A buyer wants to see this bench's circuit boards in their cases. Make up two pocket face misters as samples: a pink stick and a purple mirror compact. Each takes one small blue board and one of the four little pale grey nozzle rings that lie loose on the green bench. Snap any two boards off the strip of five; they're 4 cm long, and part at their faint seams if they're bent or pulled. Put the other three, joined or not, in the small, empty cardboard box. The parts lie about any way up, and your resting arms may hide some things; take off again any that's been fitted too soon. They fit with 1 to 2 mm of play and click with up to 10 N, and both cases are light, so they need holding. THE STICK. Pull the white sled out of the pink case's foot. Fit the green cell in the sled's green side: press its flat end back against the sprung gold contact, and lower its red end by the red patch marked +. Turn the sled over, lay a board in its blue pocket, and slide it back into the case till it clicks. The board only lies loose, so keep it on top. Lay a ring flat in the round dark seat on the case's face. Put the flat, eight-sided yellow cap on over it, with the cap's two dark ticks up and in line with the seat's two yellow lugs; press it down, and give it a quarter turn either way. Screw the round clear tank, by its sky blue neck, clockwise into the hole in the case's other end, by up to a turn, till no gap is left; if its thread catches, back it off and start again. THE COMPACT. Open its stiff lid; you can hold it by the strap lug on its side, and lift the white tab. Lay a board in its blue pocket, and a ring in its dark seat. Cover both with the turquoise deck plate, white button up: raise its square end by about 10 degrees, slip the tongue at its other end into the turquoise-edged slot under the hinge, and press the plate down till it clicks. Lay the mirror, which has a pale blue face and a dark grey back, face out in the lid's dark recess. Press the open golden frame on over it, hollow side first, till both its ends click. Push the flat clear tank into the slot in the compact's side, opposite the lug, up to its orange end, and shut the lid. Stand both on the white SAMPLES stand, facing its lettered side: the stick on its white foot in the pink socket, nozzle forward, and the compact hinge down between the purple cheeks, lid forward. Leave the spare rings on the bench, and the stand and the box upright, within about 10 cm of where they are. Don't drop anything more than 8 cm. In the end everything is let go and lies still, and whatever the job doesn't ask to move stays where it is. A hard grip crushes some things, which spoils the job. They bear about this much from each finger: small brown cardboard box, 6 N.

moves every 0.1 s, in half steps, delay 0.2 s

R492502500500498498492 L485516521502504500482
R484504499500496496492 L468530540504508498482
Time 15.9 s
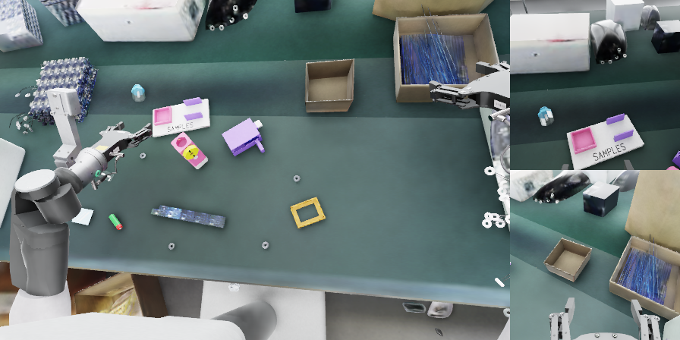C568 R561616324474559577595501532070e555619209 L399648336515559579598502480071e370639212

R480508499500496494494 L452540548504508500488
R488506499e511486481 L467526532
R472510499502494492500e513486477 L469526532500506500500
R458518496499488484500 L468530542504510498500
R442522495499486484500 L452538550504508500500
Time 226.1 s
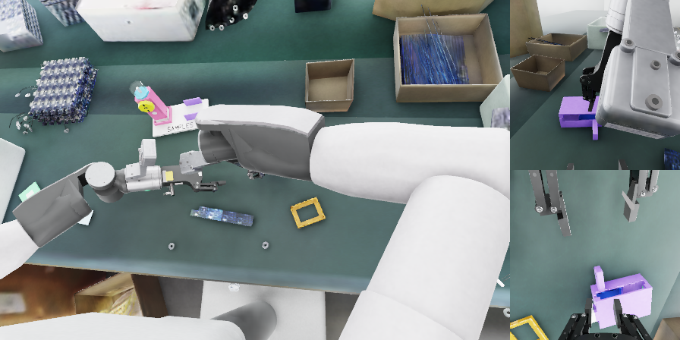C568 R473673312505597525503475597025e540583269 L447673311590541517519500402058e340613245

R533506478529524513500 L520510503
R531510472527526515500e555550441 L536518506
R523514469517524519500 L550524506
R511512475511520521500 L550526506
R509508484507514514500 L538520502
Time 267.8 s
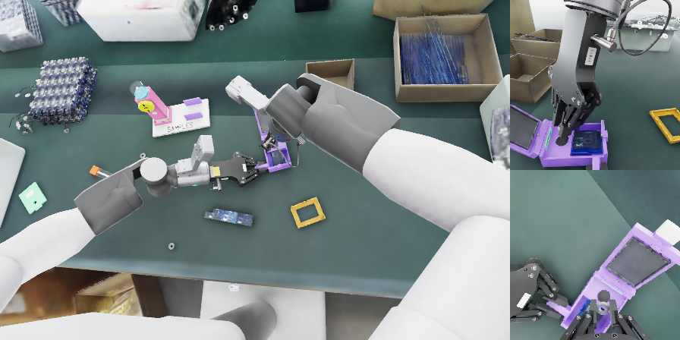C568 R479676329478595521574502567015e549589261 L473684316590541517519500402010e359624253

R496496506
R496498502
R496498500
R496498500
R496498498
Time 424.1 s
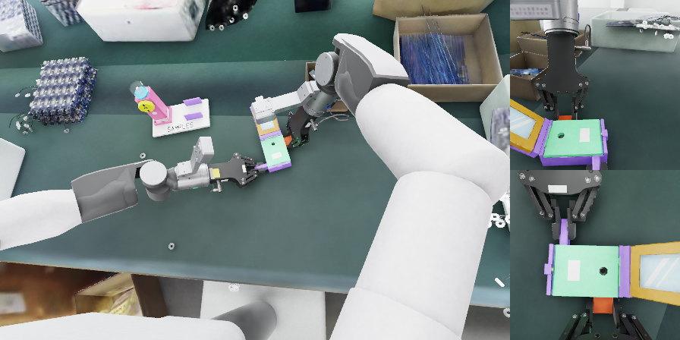C568 R489684333459590489478501598023e533584273 L472684316589541520523499403010e357610267

R480498491498496504490
R480498493
R480498493
R480498493
R482498493498498504515
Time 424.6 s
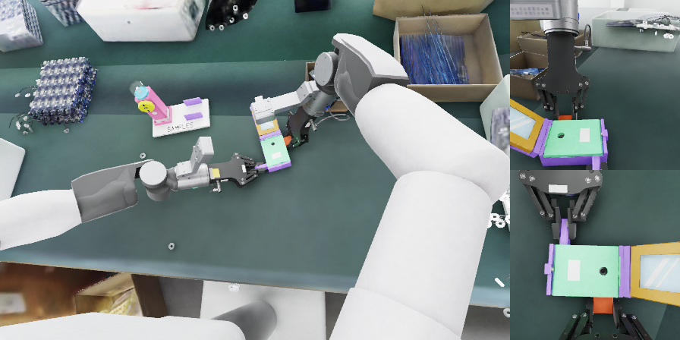C568 R489684333459590489478501597023e533584273 L472684316589541520523499403010e357610267

R484498493500498504515
R492500496500498502512
R504502494
R510500498498500498500
R516496501
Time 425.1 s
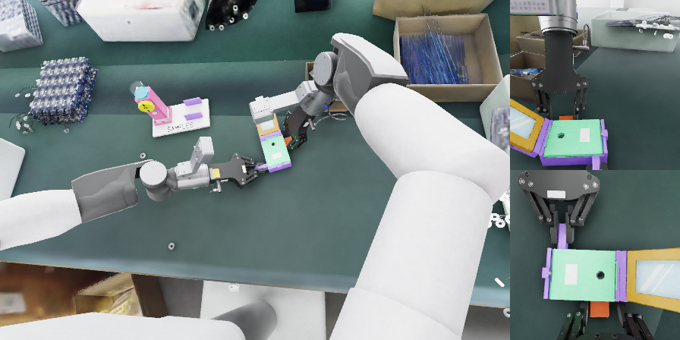C568 R488683333457590490477500597036e533583273 L472684316589541520522499403010e357610267

R522484503
R526474507
R522476507
R514480505
R510490502
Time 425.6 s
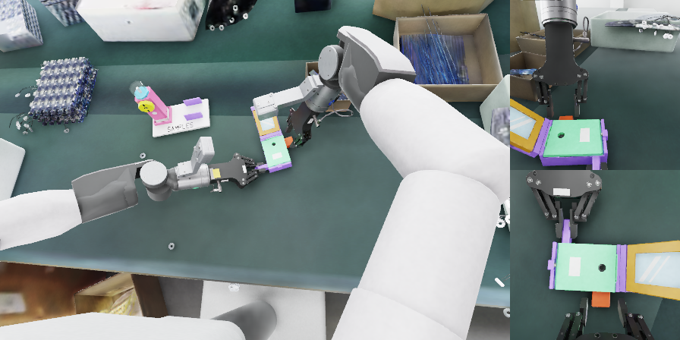C568 R491680334458590489477501597037e534582273 L473684316589541520522499403010e358610267

R508496502
R506502500
R506502500
R506502500
R506502500
R506500500
R504500500
hold
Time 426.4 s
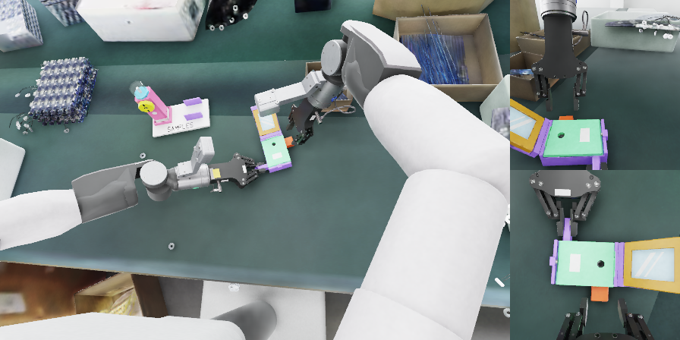C568 R492678334458590489477501597037e535581273 L473684316589541520522499403010e358610267

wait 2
R500498502502506498500
R498496502502510498500
R494490504504518500500
R490488510506526502500
R489482511506532504500
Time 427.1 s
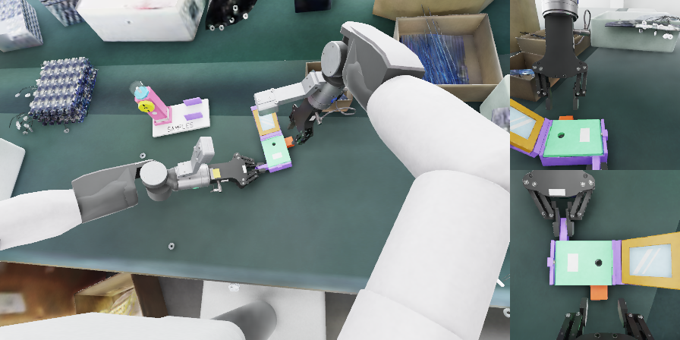C568 R492678335459591494485500599037e538579271 L473684316589541520522499403010e358610267

R487480511506536504500
R487480511508536502500
R485480511508536502500
R485478511508538504500
R485478511508538504500
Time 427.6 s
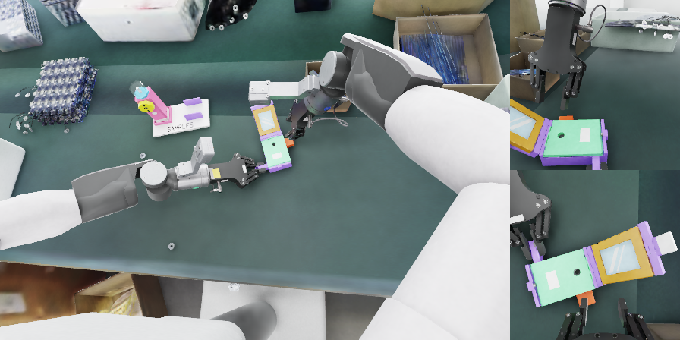C568 R490674338459590512515494599037e546576266 L473684316589541520522499403010e358610267

R484480509506536504500
R484482509506536504500e521522477
R484484507506536502500e517530479
R482486505506536504500
R478486507506536508500
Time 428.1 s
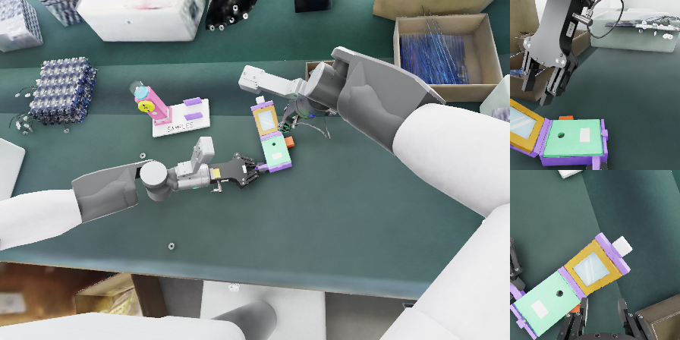C568 R487669343466588533549487586037e552577261 L473684316589541520522499403010e358610267

R480488507506536510500
R478490507509534512500
R474492507509532516500
R472492507509532518500
R474492509509534518500
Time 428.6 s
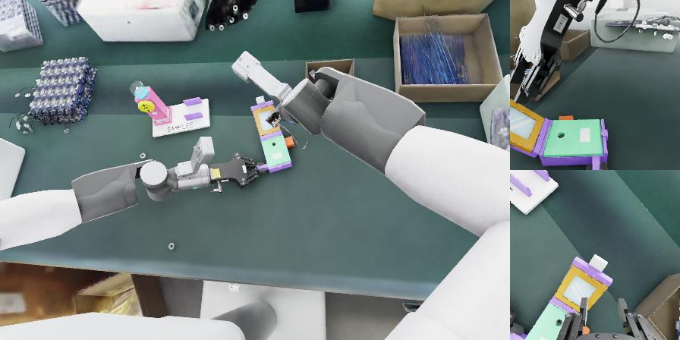C568 R483665347473582550575486564037e553585258 L473684316589541520522499403010e358610267

R470492507509532518500
R468492508509532518500e486550493
R470496509509530518500e482550497
R470500509507528518500
R477510513505520512500
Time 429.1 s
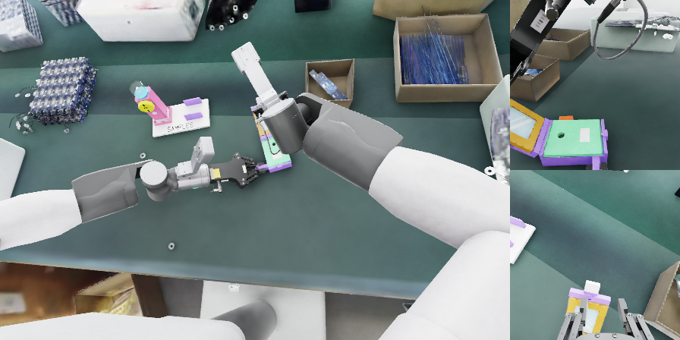C568 R478661351480573565593493536037e551594257 L473684316589541520522499403010e358610267

R481512515502512508500
R491516514500508506500
R493512512
R496512508
R496510508
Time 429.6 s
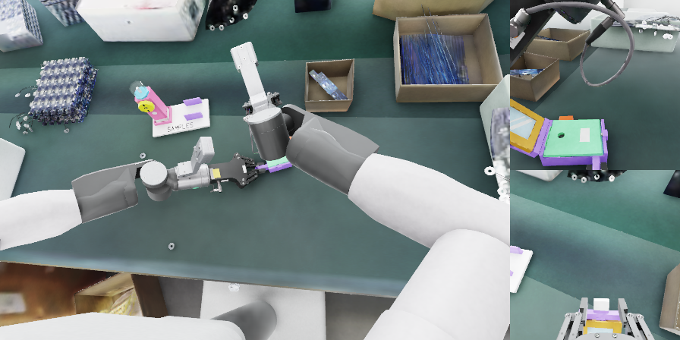C568 R474662355483569570597500523037e546600258 L473684316589541520522499403010e358610267

R498512508
R498512506
R498510504
R498508504
R498506502
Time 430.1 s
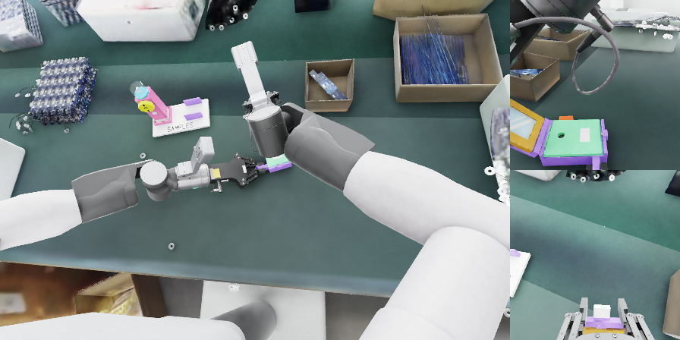C568 R474664357483569570597500523037e545601259 L473684316589541520522499403010e358610267

R500504502
hold
hold
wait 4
R498502498500500500471
R500502500500500500471
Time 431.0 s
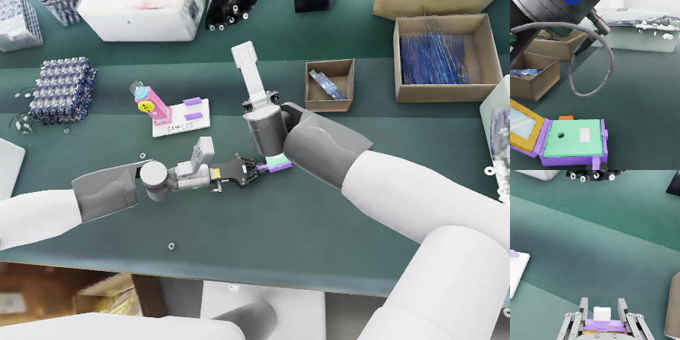C568 R473665357483569570597500523037e544601259 L473684316589541520522499403010e358610267

R500500500500500500481
R500500500500502500490
R500500500500502500489
R500500500500500500489
hold
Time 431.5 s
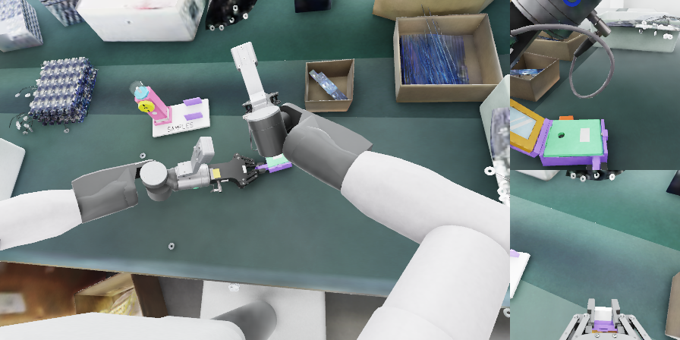C568 R473665357483569570597500523019e544601259 L473684315589541520522499403010e358610267

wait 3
R502494492
R503486484
R506474468
R506466454 L496504506
R509468441 L496504506
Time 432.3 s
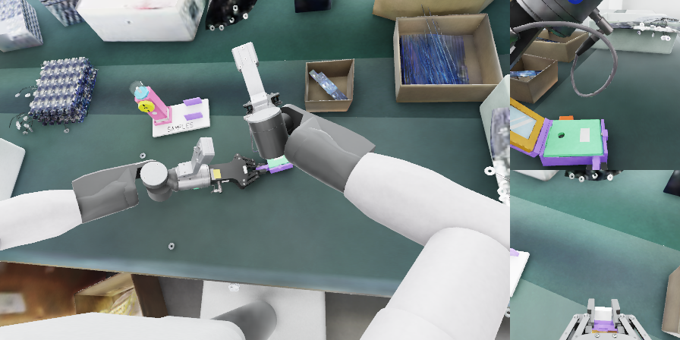C568 R475663354484569571598500522019e547600257 L473683315589541519522499402010e358610267

R509472433 L494504506
R504486454 L496502506
R506494452 L496502506
R511496435 L496502504
R506500450e518508467 L496502506
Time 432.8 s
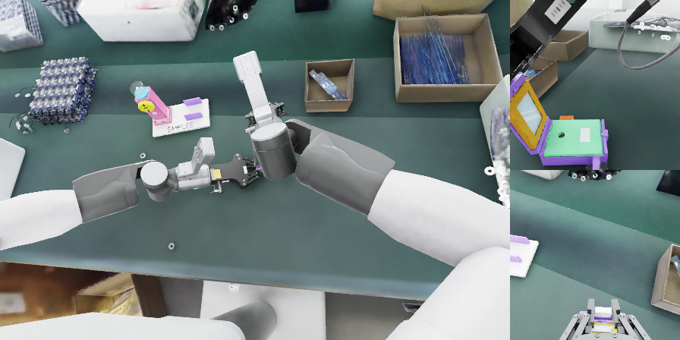C568 R477656342484568571598500522020e554598250 L473683315589541519522499402010e358610267

R506510450e516512465 L496500506
R511518433 L496500506
R507518448 L494500506
R506528450 L496500506
R509538439 L496500508
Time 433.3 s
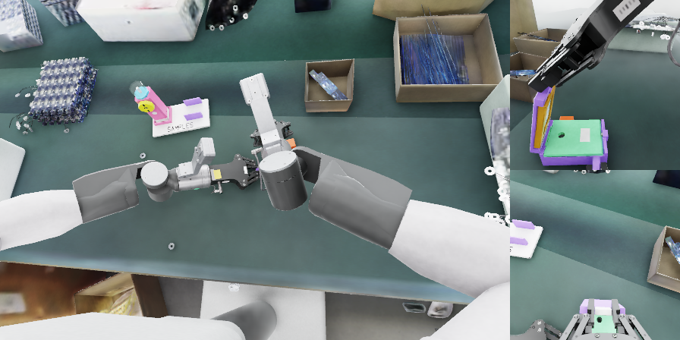C568 R480657331484568572598500522020e559598243 L473684314589541519521499402010e358610267

R507536448 L496500506
R508548450494500498490 L496500506
R509560445 L496500506
R508556452492498498490 L496500504
R508560458492498496490
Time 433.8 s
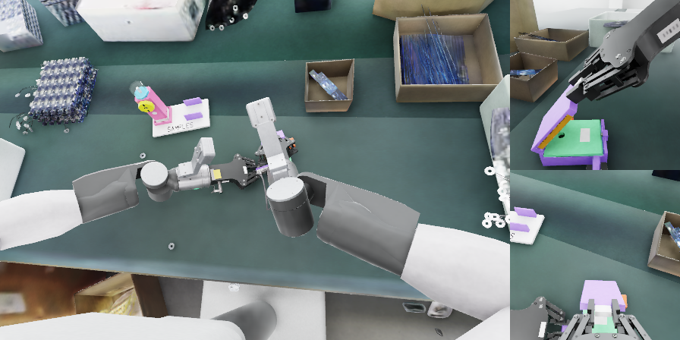C568 R482661323483566573598500522020e562599238 L473684315589541520522499402010e358610267

R506556468
R508562466494500498490
R509556472492500498490e495520484 L504500496
R507552478494500498490e495520486 L504500496
R507546482494502498490 L504500496
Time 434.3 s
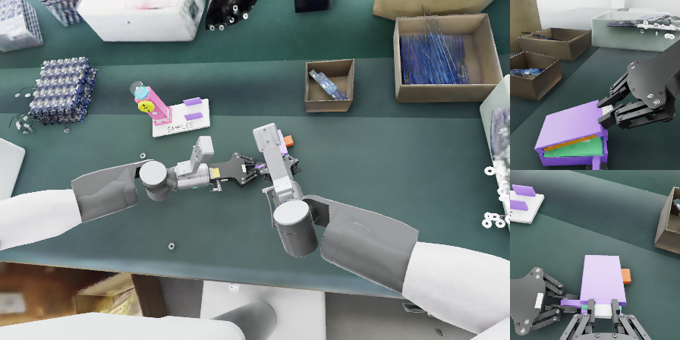C568 R482671316483567573597500523020e562601234 L472684316589541521523500403010e357610267

R507534486494502498490 L504500494
R505530488 L504500494
R505530488 L504500494
R505532488 L504498494
R505532488 L504498494
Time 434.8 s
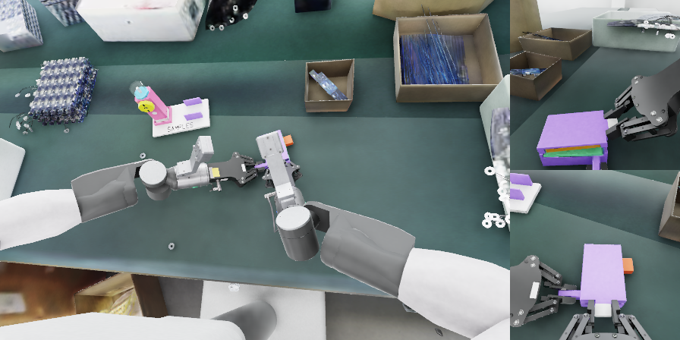C568 R483676315483567572597501522020e561603233 L472684316589541521523500403010e357610267

R505528488 L504498494
R507526488 L506498494
R507530486 L506498494
R507530486 L506498494
R507530486494500496490 L506498492
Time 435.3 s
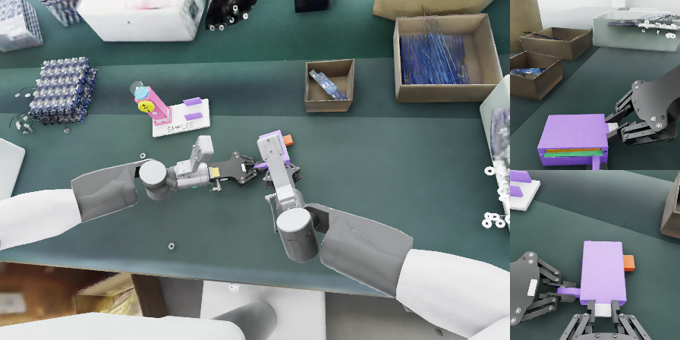C568 R483678315483567572597501522019e561604233 L472684317588542521523500403010e357610267

R507530486494500496490 L506498492
R507530484494500496490 L506498492
R509530484492500496490 L506498490
R509530484492500496490 L508498490
R509530484492500496490 L508498490
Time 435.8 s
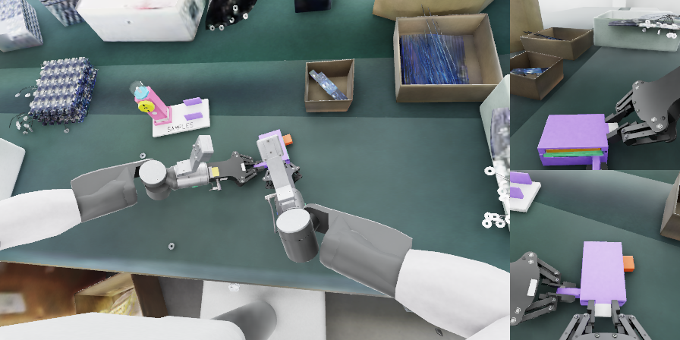C568 R482678315483566573597500522019e561604233 L472684317588542522524500403010e357610267

R509530484492500496490 L506498490
R509530484492500496490 L506498490
R507526486492500496519 L508498490
R507524486494500498519 L508498490
R504516490496500498516 L508498490
R496508490496498500507 L509498488
R495496480 L509498488
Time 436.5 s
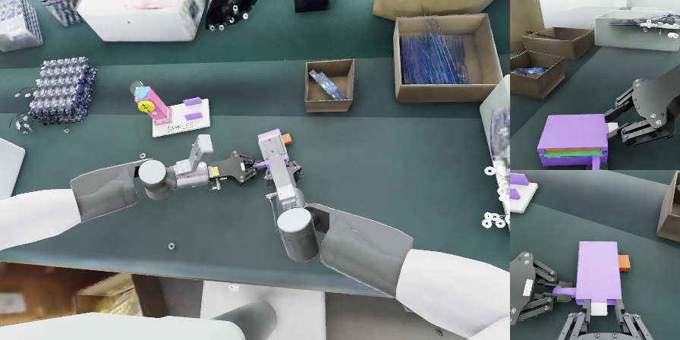C568 R484678316484566574598500521032e561604233 L471684318588542522524500403010e357610267

R497484472498498500500 L509498486
R514464467 L506500494
R530454460 L498500502
R527466471
R533468474 L496496502
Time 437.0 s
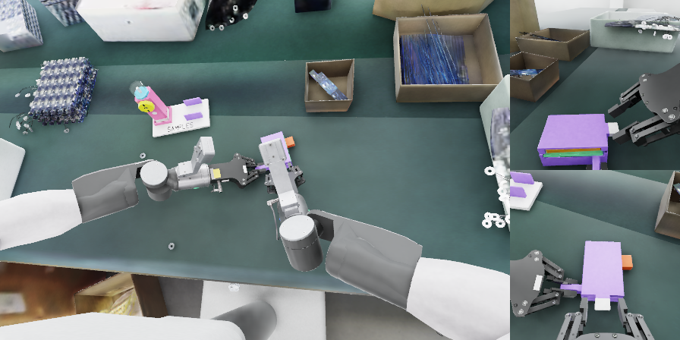C568 R485674310483566573597500522037e564600229 L473683315589541520522499403010e358610267

R545462472 L494492502
R553458471 L494490502500502500491
R543466478 L478486501500508500491
R535470482 L462484502502512500491
R520482491 L440488507502514500491
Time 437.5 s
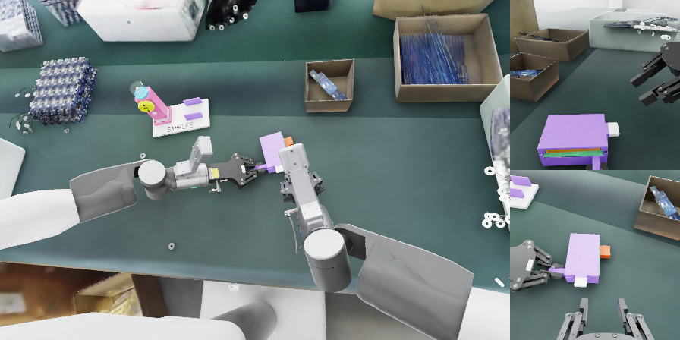C568 R496664302483567572597500522037e570588219 L471682314590541517519499402010e356609267

R506490498 L428494505500518502491
R498496502 L446500511500510502491
R498496502 L449498513502512500491
R500496502 L438498501500520500491
L444502511502510502491
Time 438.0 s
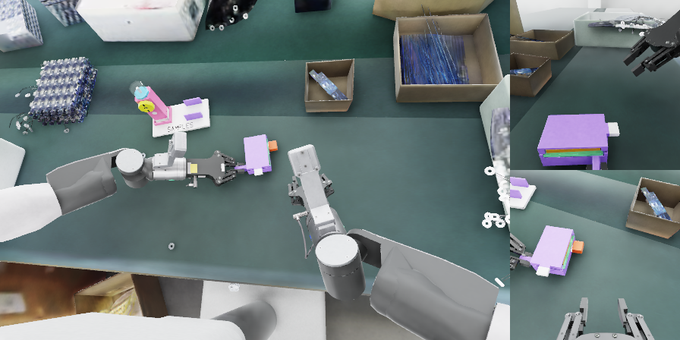C568 R498662301483567573597500522037e572583216 L459680314591541505506499400010e351605266

L445502513502510502491e492500492
L436500501500520500491
L444500511500512500491
L453500512500508502491
L456496506502512500491
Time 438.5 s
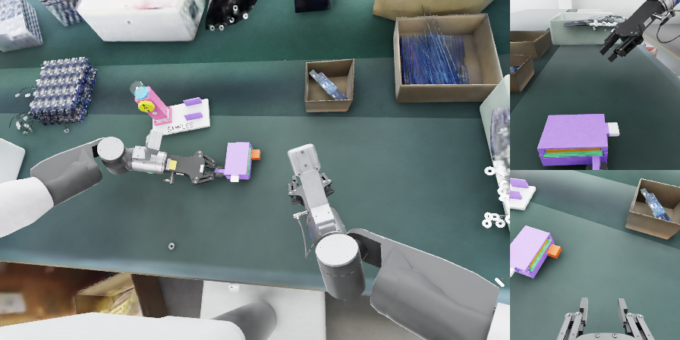C568 R498662301483567573597500522037e572583216 L444681313591541491490499401010e350604266

L454498510502510500491
L470500509500506500491
L478500509500504500491
L480500507502506500491
L480502507
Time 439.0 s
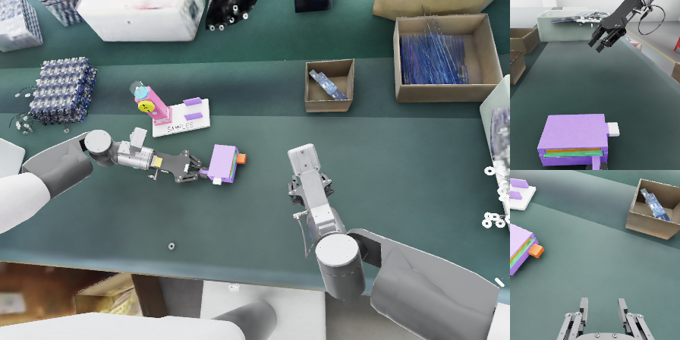C568 R498662301483567573598500522037e572583216 L434681313589542481480499402010e351604267

L486502509500502498491
L488500505500504498491
L492502504
L494504504
L496506504
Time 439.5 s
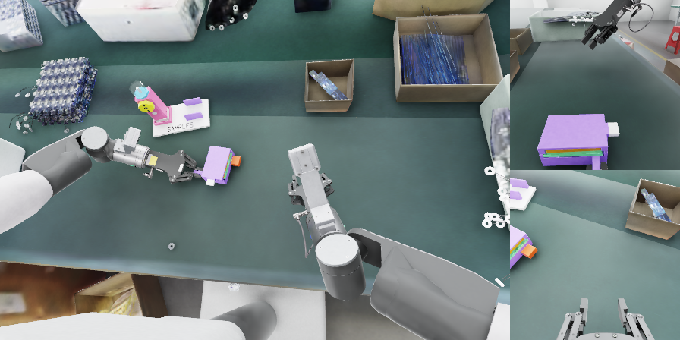C568 R498662301483567573598500522037e572583216 L430682314588541478476500403010e353605268

L496508502
L498504504
L500502504e509494512
Le509492512
hold
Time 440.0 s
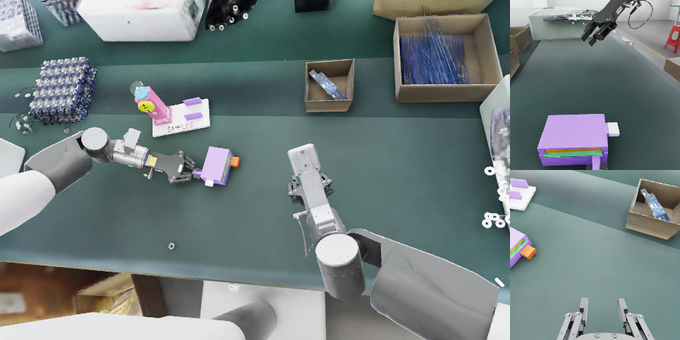C568 R498662301483567573598500522037e572583216 L430683314589540479477500403010e354606268

hold
hold
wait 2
L500500500500502500540
L500500500500502500540
L500500500500500500540
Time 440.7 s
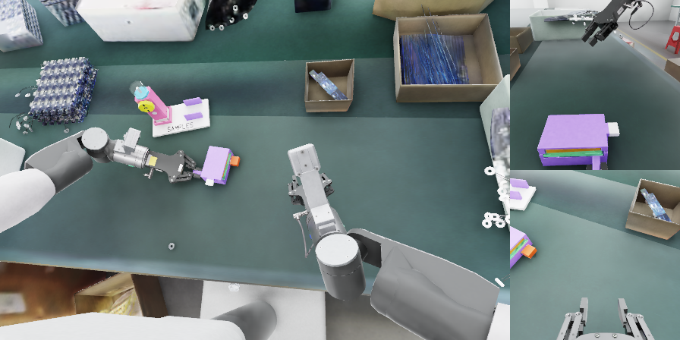C568 R498662301483567573598500522037e572583216 L430683314589541478476500403013e355605269

L498502498500500500534
L498502498500500500521
L500502498500500500511
hold
hold
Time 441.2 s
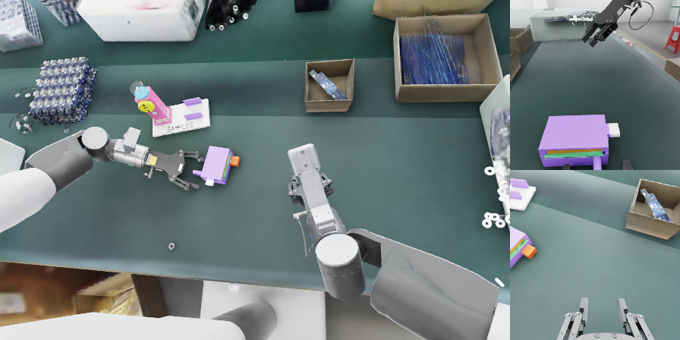C568 R498662301483567573598500522037e572583216 L430683314589541478476500403069e355605269

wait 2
L498500500
L496498500
L484492503
L474486507
L471480511500496502500
L471474513502490502500
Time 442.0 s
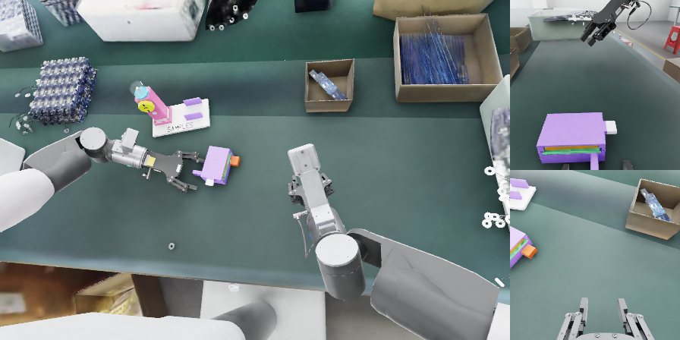C568 R498662301483567573598500522037e572583216 L428683314588541478476499403070e354604269

L488474505502480504500
L506476496500474504500
L525474481500470504500
L533476480500464506500
L539474474500464504500
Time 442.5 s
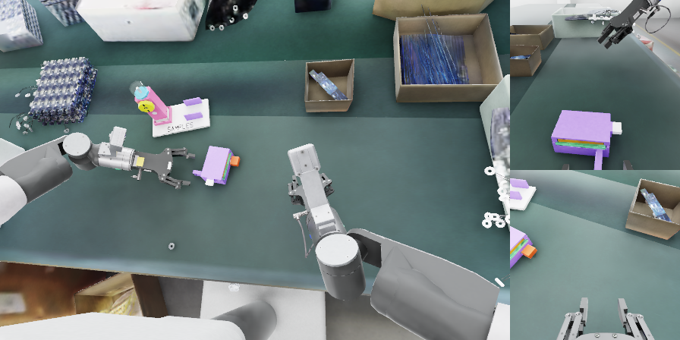C568 R498662301483567573598500522037e572583216 L425678316589544494493500400070e343597263

L539474474502464504500
L539478474500464506500
L539480472500466504500
L527486479500482502500
L521492481498480502500
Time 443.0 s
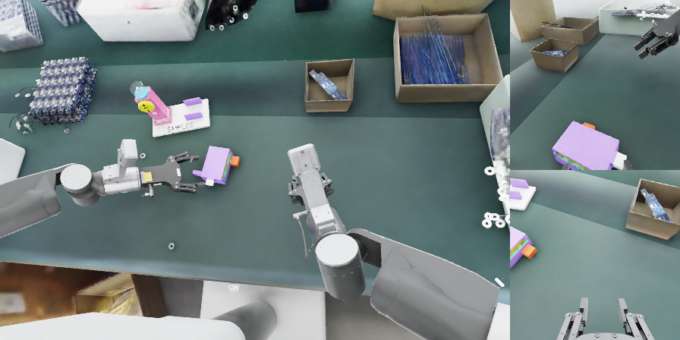C568 R498662301483567573598500522037e572583216 L434673312582549529532503405070e332591252

L518492491498470504500
L521490483496480502500
L513496487494478502500
L508498496494466504500
L510500490492464504500
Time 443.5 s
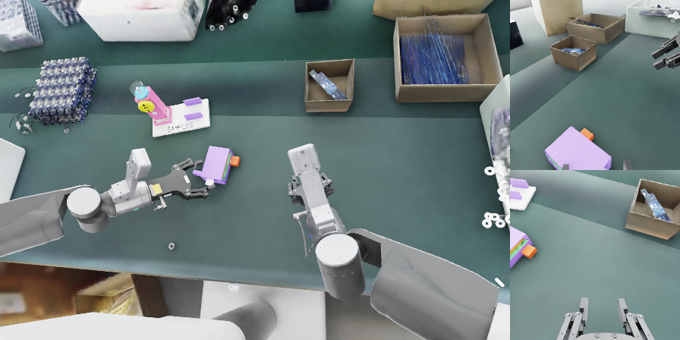C568 R498662301483567573598500522037e572583216 L438671310574552542548503413070e331592250

L511502487492466502500
L510504492492464502500
L510504490490464502500
L511502489490466502500
L510502492490466502500
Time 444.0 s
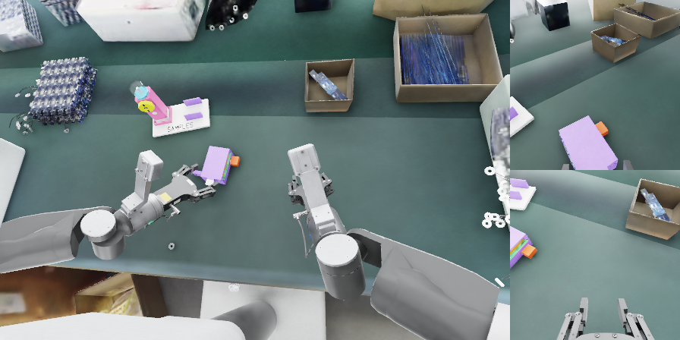C568 R498662301483567573598500522037e572583216 L437673309552559561576501435070e334598251

L510504494490464502500
L512504493492464502500e546560506
L514502493492468502500e546560502
L510506492492472502500
L508502498496480500500
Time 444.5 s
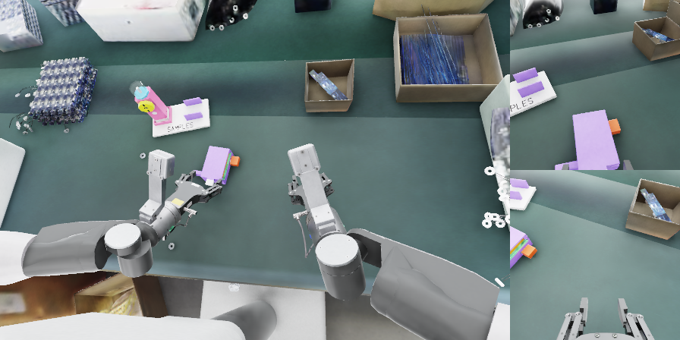C568 R498662301483567573598500522037e572583216 L437674308525567570594500466070e344610255

L506502500496486500500
L502500502498494500500
L504498502
hold
hold
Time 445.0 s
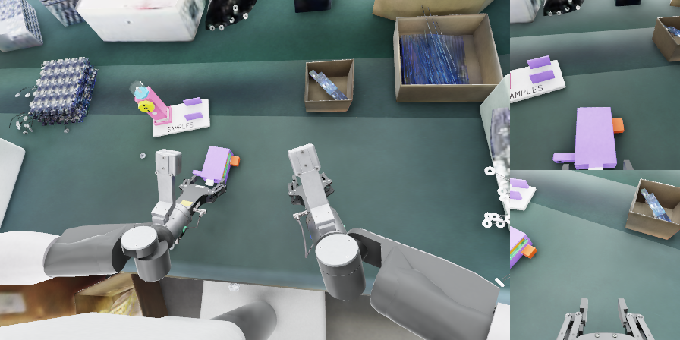C568 R498662301483567573598500522037e572583216 L438675307517569571597500476070e350615255

L500502508
L503504512
L503504516
L505502514
L503502514
L503504514e506510492
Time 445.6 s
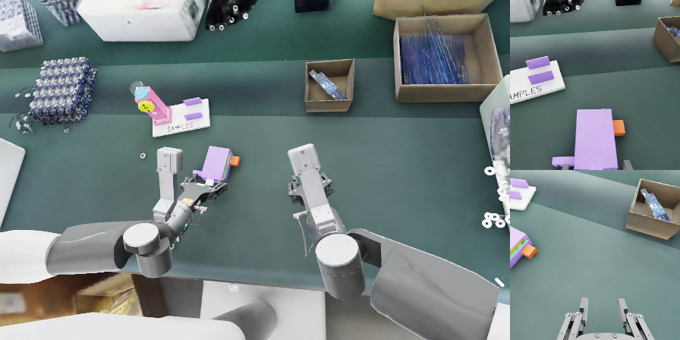C568 R498662301483567573598500522037e572583216 L438676309517569571597500476070e350616256

L503504516e506512492
L505508512
L505508514
L505506514
L503504516
